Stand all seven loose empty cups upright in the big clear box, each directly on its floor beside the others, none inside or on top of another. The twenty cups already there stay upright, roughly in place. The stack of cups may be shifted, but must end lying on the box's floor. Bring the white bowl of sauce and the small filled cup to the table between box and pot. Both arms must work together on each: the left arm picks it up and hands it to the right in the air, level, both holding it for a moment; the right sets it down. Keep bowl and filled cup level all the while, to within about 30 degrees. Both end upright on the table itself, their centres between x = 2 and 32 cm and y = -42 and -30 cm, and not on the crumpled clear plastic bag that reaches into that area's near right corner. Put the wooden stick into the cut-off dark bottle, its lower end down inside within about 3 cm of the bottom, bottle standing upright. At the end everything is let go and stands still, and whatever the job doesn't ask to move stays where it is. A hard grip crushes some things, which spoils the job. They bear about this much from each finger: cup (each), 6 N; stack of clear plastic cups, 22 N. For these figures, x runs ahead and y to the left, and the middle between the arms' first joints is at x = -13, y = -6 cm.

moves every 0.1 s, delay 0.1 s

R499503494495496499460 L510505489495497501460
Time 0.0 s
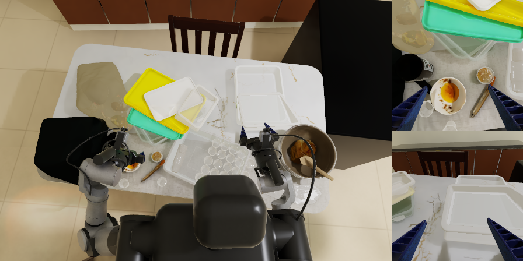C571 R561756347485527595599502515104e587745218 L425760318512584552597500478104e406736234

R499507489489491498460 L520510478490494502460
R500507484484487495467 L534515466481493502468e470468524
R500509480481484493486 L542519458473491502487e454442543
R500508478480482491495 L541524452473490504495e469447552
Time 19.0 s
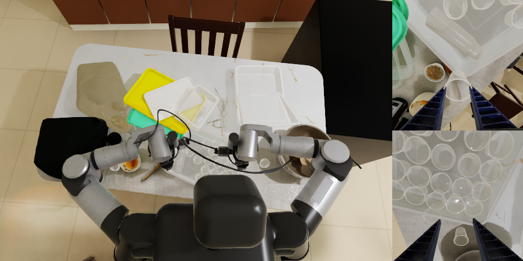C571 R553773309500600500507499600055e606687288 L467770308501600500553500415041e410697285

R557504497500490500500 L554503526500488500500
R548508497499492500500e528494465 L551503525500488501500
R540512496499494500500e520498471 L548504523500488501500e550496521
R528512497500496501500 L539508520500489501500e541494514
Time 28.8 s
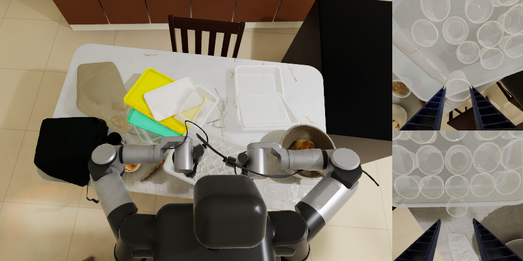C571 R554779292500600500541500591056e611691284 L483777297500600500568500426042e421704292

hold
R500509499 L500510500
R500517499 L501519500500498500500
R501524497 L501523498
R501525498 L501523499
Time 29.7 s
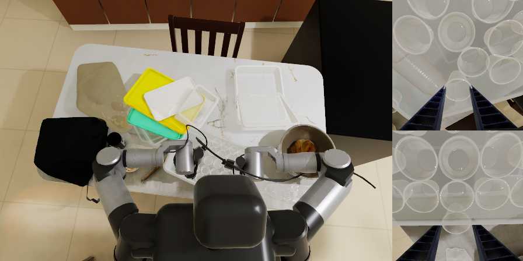C571 R554791292501600500540499592051e609697284 L484790297501600500569499428046e422709290

R500501499500500501495 L498501501
R501501499500501500495 L497501501
R500500499500501500495 L498500501
R500500499500500500495 L498500501
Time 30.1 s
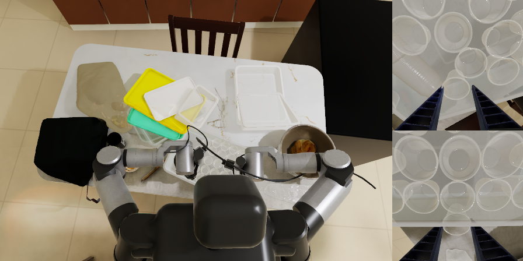C571 R554791292500600500540500591044e609697284 L484790297501600500569499427049e422709290

R500500499500500500495 L498501501
R501500500500500500495
R501500500500500500495
hold
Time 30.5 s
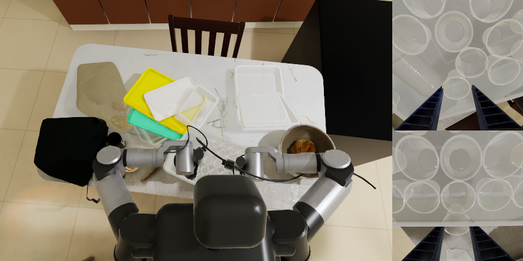C571 R554791292500600500540500592041e609697284 L483790297501600500569500427049e422709290

R500500500500500500509
hold
R507497497 L499486501
R514494494 L499473501
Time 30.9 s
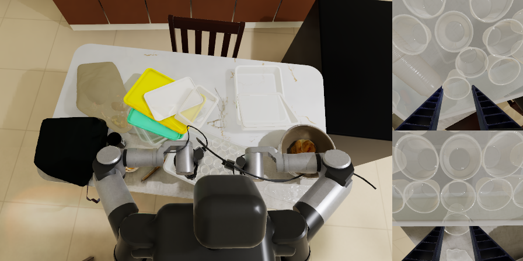C571 R555791292500600500540500592042e611696283 L482788297500600500569500428049e420706290

R510481496 L491460503501497498495
R502470498 L480454504502493497495
R496453504 L462471507504485494495
R494442504 L449491508505480492495
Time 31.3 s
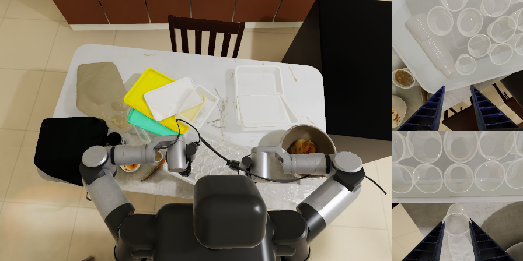C571 R558779289500600498541501591042e612690283 L473773300504600504578499437044e410697284

R471459513502505500500 L441501505504478493495
R450480519502510500500 L443501506505479493495
R439494519501509501500e448521540 L443502506506479494495
R439500520501510500500e444520534 L442502506507478495495
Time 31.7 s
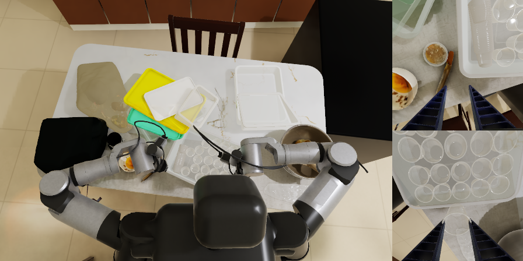C571 R541768295500600500551500586042e600688292 L448774303511598514594494465037e391684262

R438503518500510500500 L442502506507478495495
R440503519500510500500 L441503506507479496495e494462461
R440503519500511500500 L442503506506479497495
R440503519501511500500 L446503506506480497495
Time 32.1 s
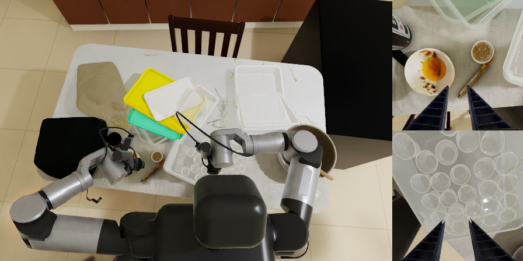C571 R515770301500600499564501577042e575694301 L423775306510595529599491495030e386669246

R442504517501510500500 L454503505505483498495
R446505517500510499500 L461503503504486499495
R455508515500509499500 L472502504504490499500
R463512512501508500500 L477502502503492500500
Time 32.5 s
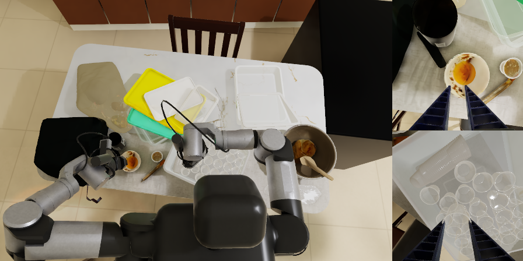C571 R492772307500600499574500567042e554696302 L406775308505593538598488515025e387662241

R475514509501506500500e472499495 L489501501502495500500
R482513506500504500500e479498496 L498500500
R492507505 L503500500
R497502501 L503500500
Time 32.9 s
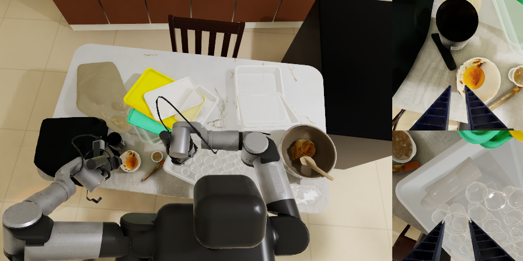C571 R485777309500600500578500562042e544696301 L403776308503592539597489520024e388661240

L503500500
L503500500
L503500500
L502500500
hold
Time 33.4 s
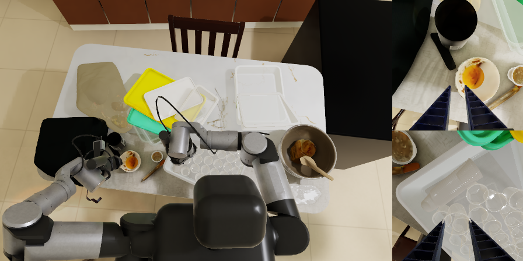C571 R485777309500600500578500562042e544697300 L403776308503592539597488520024e387661241

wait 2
R500510500500501500500 L501510501
R500520500500503500500 L501520501
R501525499 L499526500
R501524499 L498527500
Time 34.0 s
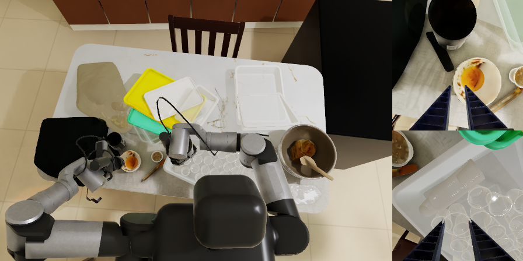C571 R484783309500600500580500561042e543699300 L405782309504592540597488519024e386666242

R501521499 L498523500
R499519498 L497518500
R501510500 L497509500
R501504500 L497503499
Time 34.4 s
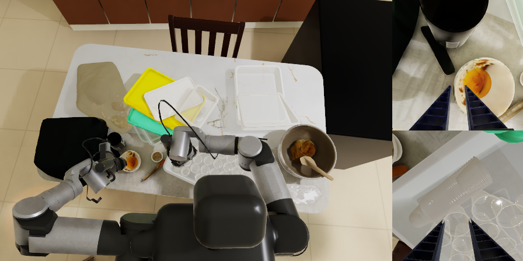C571 R484790309500600500580500560042e542702298 L405789309504592540597487519024e385672244

L497501499
L497501499
L497501499
L498500500
L499500500
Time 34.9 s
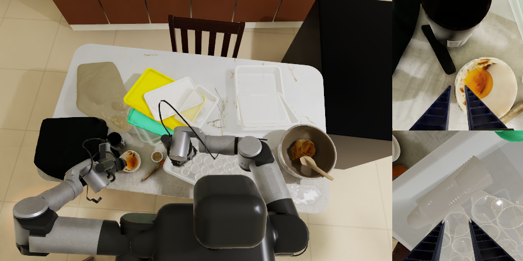C571 R484790309500600500580500560042e542703298 L404789309504592539597488519024e385673244

hold
hold
R500501500500500500514 L499500500500500500492
R500501500500500500508 L499500500500500500492
L500500500500500500486
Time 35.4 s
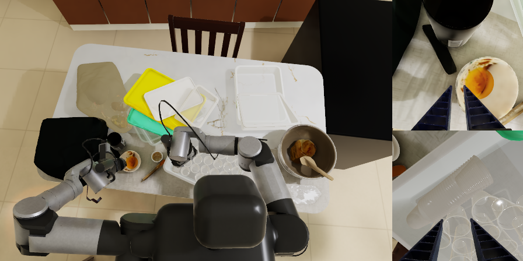C571 R485790309500600500580500560052e542703298 L404789309503592539597488519017e385673244

L500500500500500500488
L500500500500500499491
hold
hold
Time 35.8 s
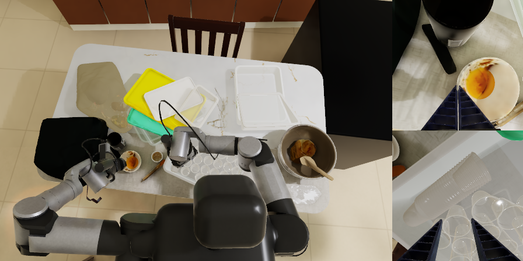C571 R485790309500600500580500560051e542703298 L404789309504592539597487519004e385672244

hold
hold
R500485500 L500484500
R500471500 L500468501
R511455504499502500492 L506450503
